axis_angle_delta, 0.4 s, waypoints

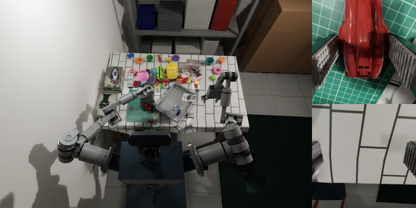R 450 -417 127, -1 0 -100, 2 -100 0, 81. L 480 62 14, 1 0 -100, 32 -95 0, 53. Camera -200 -37 1321, 47 2 -88, 0 -100 -2

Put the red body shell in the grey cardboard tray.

right position: 0.0 0.0 0.0
left position: -0.1 -0.1 2.3; rotation: -0.73 0.43 -0.53 0.1; gripper: 4.5
